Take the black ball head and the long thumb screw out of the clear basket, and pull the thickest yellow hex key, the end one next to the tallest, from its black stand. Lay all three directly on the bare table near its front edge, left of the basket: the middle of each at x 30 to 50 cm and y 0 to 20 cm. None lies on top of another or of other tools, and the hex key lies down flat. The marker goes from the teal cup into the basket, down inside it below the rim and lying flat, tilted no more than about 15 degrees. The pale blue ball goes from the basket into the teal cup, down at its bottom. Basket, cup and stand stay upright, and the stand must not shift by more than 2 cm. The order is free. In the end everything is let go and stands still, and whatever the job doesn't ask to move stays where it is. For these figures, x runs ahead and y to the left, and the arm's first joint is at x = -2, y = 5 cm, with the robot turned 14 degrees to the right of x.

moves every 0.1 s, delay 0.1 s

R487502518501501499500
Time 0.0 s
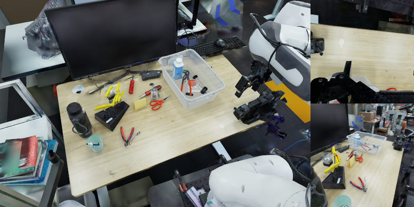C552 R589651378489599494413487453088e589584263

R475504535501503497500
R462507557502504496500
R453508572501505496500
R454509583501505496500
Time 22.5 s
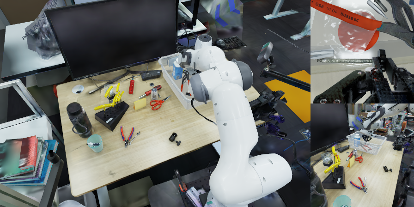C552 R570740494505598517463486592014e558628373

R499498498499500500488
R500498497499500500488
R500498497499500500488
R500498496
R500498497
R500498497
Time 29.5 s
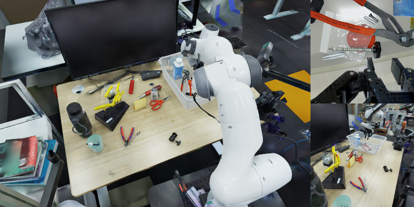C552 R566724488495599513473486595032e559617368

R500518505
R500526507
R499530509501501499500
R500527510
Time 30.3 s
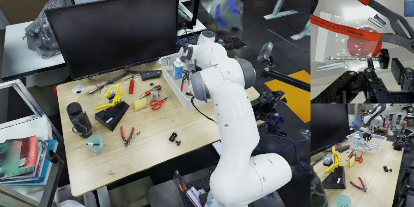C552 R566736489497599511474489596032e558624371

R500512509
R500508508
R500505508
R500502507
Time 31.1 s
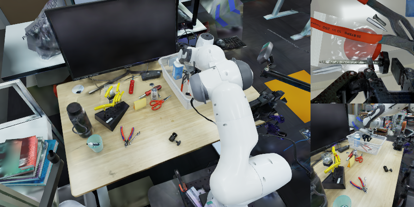C552 R566740490497599512474488596032e558627373

R501501503
R501501501
hold
hold
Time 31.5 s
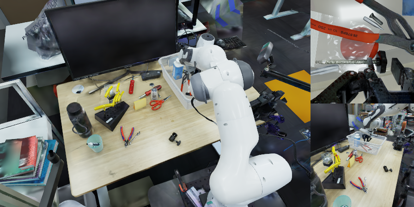C552 R566740491496599514474486596032e559627373

R500500500500500500468
R500500500500500500468
R500500500499500500469
R500500500499500500485
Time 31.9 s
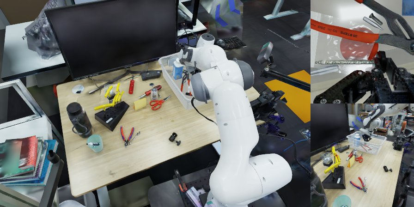C552 R566740491496599514474486596013e559627373

R500500499499500500488
R500501499499500500488
R500501499499500500488
hold
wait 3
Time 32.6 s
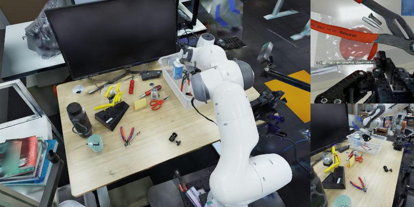C552 R566740491496599513474486596012e559627373

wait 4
R501496498
R501492498
R501492498
R501492498
R501492498
R501492498
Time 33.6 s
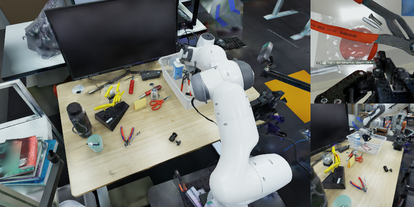C552 R566740491496599513474486596012e559627373

R501493498
R501493498
R501495498
R501497497
R501500497
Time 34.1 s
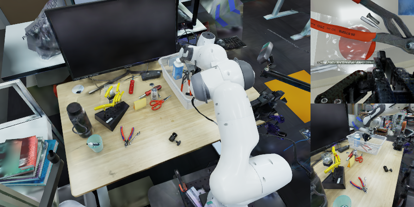C552 R566738492496599513475486596012e559627373

R500501497
R500502497
R500501498
hold
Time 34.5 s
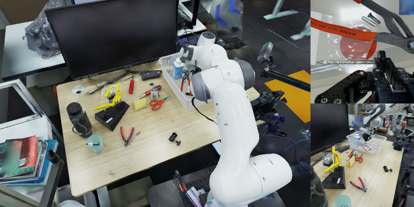C552 R566738491496599513475487596012e559626373

hold
hold
hold
hold
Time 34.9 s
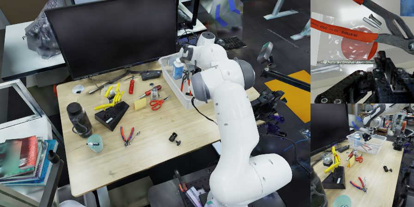C552 R566738491496599513474487596012e559625372

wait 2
R499489499
R498478496
R490457485
R482441473
R471432458
R464430445
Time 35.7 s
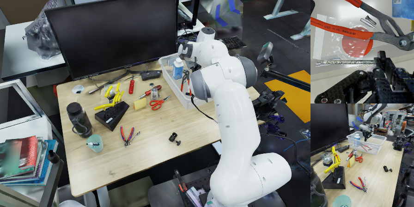C552 R564727489498599515474485596012e557618368

R460435435
R459441430
R459448427
R458452427
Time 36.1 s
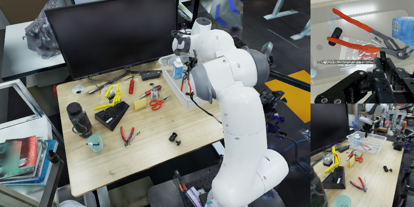C552 R552707474498599514474486596012e554599352

R456460426
R455466426
R453485426
R453500428
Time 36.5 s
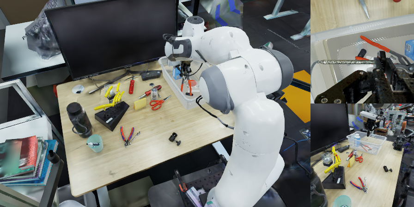C552 R538696452498599512475488596012e556586335

R457522435
R459538441
R464551450
R467559458
